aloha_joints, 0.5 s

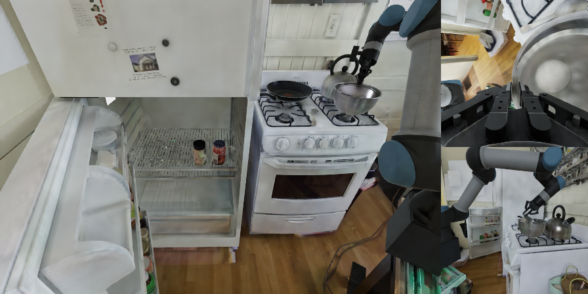R joints -253 -50 58 -54 -80 -79, 336 -488 189, -3 71 -70, 3 -70 -71, 11. Camera 316 696 553, 45 -67 -59, -83 -56 0
[-4.416, -0.869, 1.017, -0.945, -1.390, -1.384, 0.13]

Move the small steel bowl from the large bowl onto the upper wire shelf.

[-4.422, -0.844, 0.965, -0.889, -1.384, -1.390, 0.31]
